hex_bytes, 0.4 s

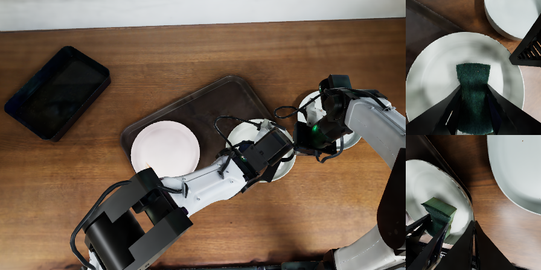R 241 741 242, -23 97 -7, 97 22 -14, 3. L 153 750 231, 35 84 42, 87 -12 -48, 40. Camera 789, 0 93 36, 100 1 0

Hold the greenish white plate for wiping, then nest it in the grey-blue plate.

80380180D806807800FFF86F71B84F7DF7EF8009BE
